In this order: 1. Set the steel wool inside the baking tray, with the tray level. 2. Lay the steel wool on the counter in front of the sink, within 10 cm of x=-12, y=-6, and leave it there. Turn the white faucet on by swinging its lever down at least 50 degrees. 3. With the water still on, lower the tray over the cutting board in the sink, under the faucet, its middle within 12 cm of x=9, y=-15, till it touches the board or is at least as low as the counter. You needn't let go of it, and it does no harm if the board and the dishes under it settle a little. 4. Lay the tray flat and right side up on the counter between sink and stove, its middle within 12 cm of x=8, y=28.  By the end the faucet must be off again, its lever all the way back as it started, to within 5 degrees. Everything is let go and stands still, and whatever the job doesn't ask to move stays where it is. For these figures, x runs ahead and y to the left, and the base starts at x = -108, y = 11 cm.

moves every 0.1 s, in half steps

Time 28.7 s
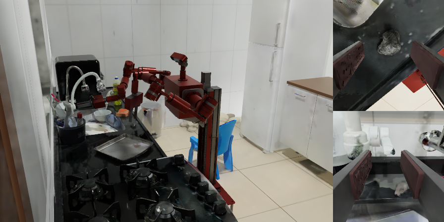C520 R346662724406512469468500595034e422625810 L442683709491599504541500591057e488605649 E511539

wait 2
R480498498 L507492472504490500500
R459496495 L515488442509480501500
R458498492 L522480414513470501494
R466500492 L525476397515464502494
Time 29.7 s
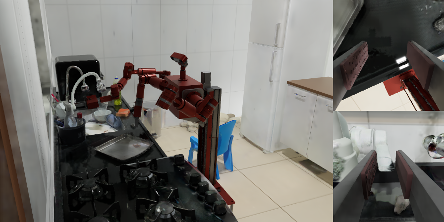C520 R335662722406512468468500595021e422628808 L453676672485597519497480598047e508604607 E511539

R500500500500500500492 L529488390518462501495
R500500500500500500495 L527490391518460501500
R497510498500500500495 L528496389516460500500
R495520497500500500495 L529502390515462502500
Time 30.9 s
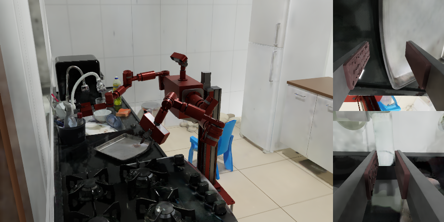C520 R324675718406511468468499595018e423642801 L470680605460587530431450553043e562637575 E511539

R490508494 L508504466504488500500
R499502497 L502502492
hold
hold
hold
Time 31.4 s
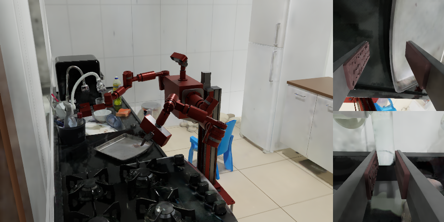C520 R323675718406511469468499595018e424643799 L471681602459586529429450549043e564639575 E511539

L483522513500502500489
L467544525500502500490
L471548522500502500483
L478544517500502500485
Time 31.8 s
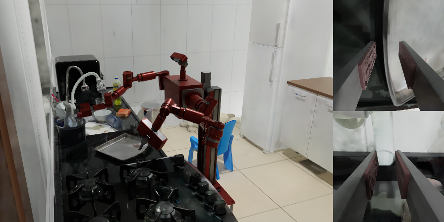C520 R323675718406511469468499595018e424643799 L465689606459586530430449551025e562639575 E511539

L487532511500500500486
L492520507500500500490
L496508502500500500483
L499502502501500498485
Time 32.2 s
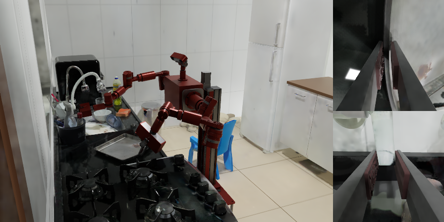C520 R323675718406511469468499595018e424643799 L464693607459586530430449550007e561639575 E511539

L500500500500500500494
L500500500500500500494
L500500500500500500494
L500474500502500504494
L500448500505500507494
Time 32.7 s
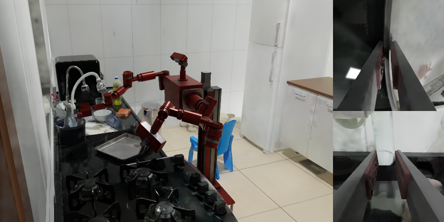C520 R323675718406511469468499595018e424643799 L465690608459586531430449550007e561639575 E511539

L500440500507500508494
L497438501507500511494
L497464501505500507494
L498488499
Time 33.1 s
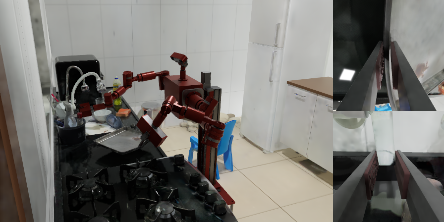C520 R323675718406511469468499595018e424643799 L464681608455582534433443548007e562638575 E511539

hold
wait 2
L478498526498508499494
L457498554495516497494
L438498577493524496494
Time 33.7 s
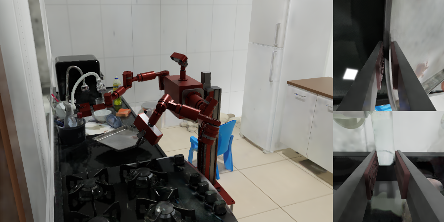C520 R323675717406511469469499595018e424643799 L458681615458584536437445555007e554634576 E511539

L427498589493530496494
L424500594492528498494
L425500597492524498494
L425500597491520495494
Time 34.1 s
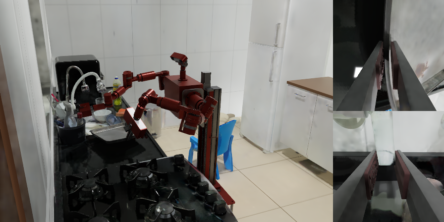C520 R323675717406511469468499595018e424643799 L444681632466586538446449567007e533624581 E511539

L426502598491518495494
L429502597492514498494
L429502598491512499494
L428502599491510499494
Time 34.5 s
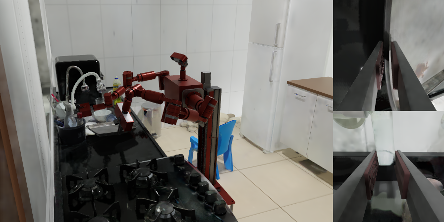C520 R323675717406511469468499595018e424643799 L426681655472589535454456577007e508617599 E511539

L428504599492508498494
L428504599492508498494
L430504600491508499494
L432506600491508499494
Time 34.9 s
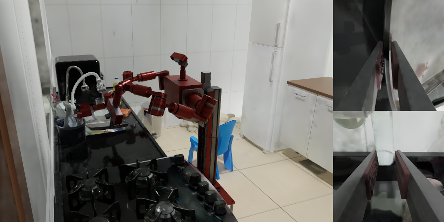C520 R323675717406511469468499595018e424643799 L410682675475592531458461582007e491616622 E511539

L432508600491508499494
L444530576493508505494
L454552554491508511494
L468560527492506514494
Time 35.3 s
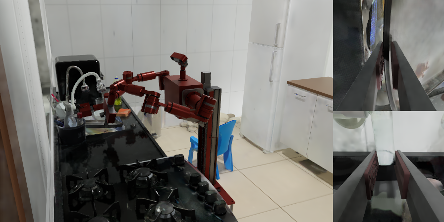C520 R323675717406511468468499595018e424643799 L399689690471592527466464587007e482621641 E511539

L481560510494504515494
L491544499498502508494
L497528498
L500514500
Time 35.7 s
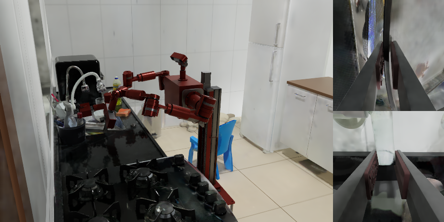C520 R323675717406511468468499595018e424643799 L397697691467591526470464588007e482624639 E511539

hold
hold
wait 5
L507468495505498496494
L517438491508498491494
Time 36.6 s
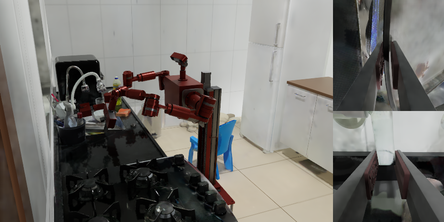C520 R323675717406511468468499595018e424643799 L398694690470591527467463587007e482623637 E511539

L536426470514496485494
L556426452519494479494
R508496502 L561450427513494489494
R515494506 L565476413507496500494
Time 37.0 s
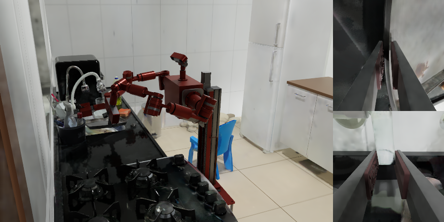C520 R325675718406512469468499595018e424642801 L410682678478591535459459582007e489618625 E511539

R520488509 L563486403
R524484510 L562486402503498502494
R529476510e488488528 L563486403503498502494
R528470512e489486531 L563488403504496505494
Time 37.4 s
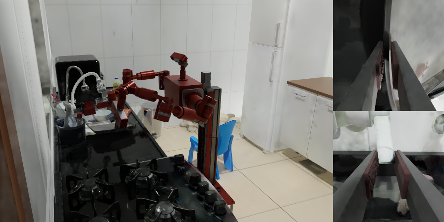C520 R329673720406512469468499595018e422640805 L422681660477590536458457580007e501617604 E511539

R521466515 L561490406504498505494
R522462510 L560490401505498503494
R515462506 L557492399505494503494
R511462504 L553496397505494503494
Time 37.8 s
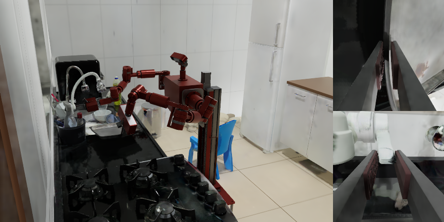C520 R335666722406513468468499595020e421635809 L437679636473588539456453576007e521622588 E511539

R507468504 L539504393508492502494
R503472502 L527512391512486503494
R500484500 L511528402512484503494
R498490499 L498540413512486503494
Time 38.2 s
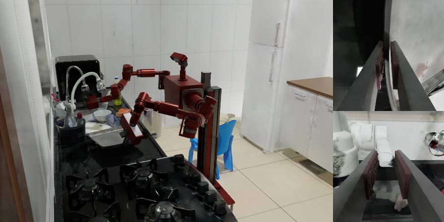C520 R335664722406514469468499595019e420632810 L442682616468585542450447569007e532629581 E511539

R500494500 L498548443509492501494
R501494498 L507550469
R498492499 L504536489
R498494499 L499522497502500504494
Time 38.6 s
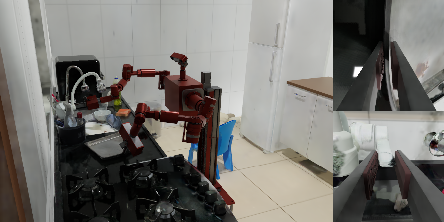C520 R335664722406514469468499595019e420632810 L442692608467583544447445564007e534634579 E511539

L499510502
hold
hold
hold
hold
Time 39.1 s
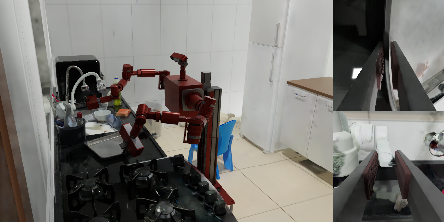C520 R335663722406513469468499595019e420632810 L442692608465582545448443564007e535635579 E511539

R500498500500500500514 L500498500500502500516
R501498498500500500513 L500498500500502500516
R502506501501500498505 L500500500498500499508
R501506503
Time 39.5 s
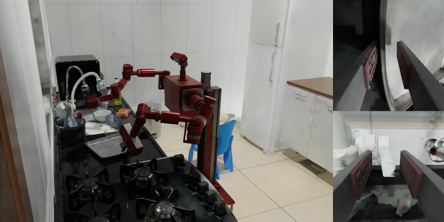C520 R336660721406511468468500595033e421631810 L441692608464582546449442564022e535635579 E511539

hold
hold
R522504506 L510478487500500500507
R543506514 L520456474500500500507
R561502522 L523428469500500500522
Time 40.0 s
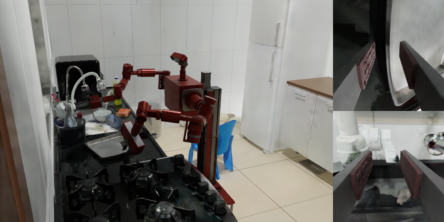C520 R342662722406512468467500595033e420631811 L444687605466582545448443564035e536633579 E511539

R572496528 L523410469500500500520
R562494525 L520420474499500502518
R549496519 L516436481499500502512
R524496510 L508466491
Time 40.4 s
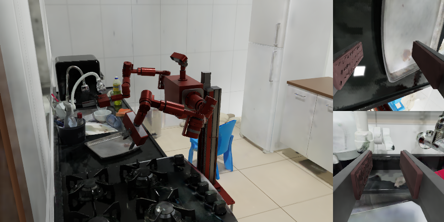C520 R354661727406512468467500595032e420628815 L448673600465582545448443564060e537628579 E511539

R505498503 L501490498
hold
hold
hold
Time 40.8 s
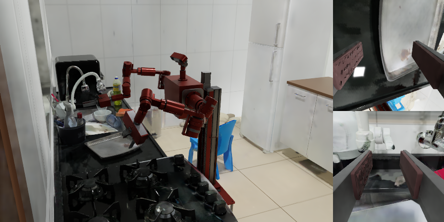C520 R355661727406512467467500594032e420627815 L448671599464582545449443564060e537627579 E511539

hold
hold
hold
hold
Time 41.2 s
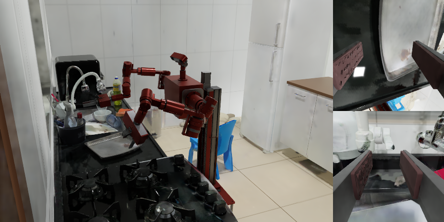C520 R355661727406512467467500594032e420627815 L448671599464582545449443564060e537627579 E511539

hold
hold
hold
hold
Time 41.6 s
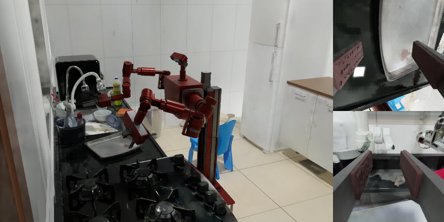C520 R355661727406512467467500594032e420627815 L448671599464582545449443564060e537627579 E511539

hold
hold
hold
hold
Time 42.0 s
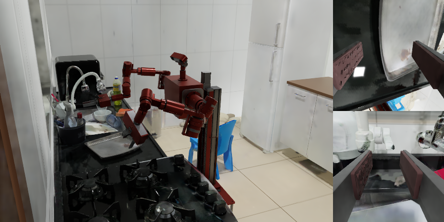C520 R355661727406512467467500594032e420627815 L448671599464582545449443564060e537627579 E511539

done
